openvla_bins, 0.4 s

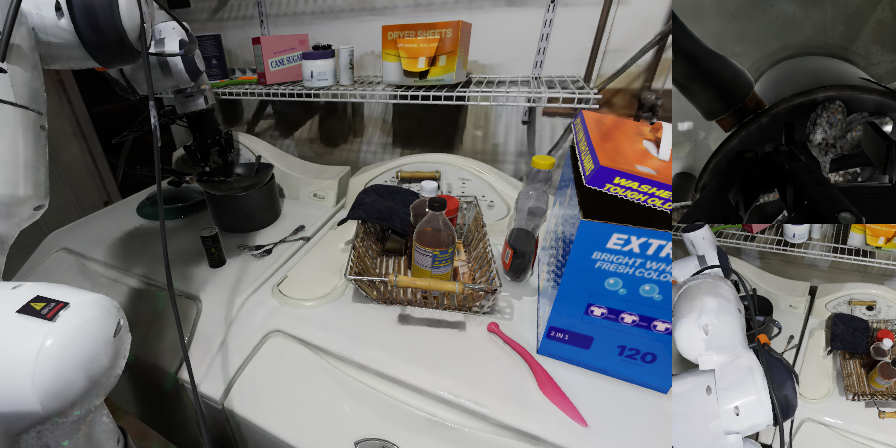R -309 -138 938, 15 87 48, 53 -48 70, 51. Camera 463, -6 -86 -51

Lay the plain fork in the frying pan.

127 120 123 128 128 128 152
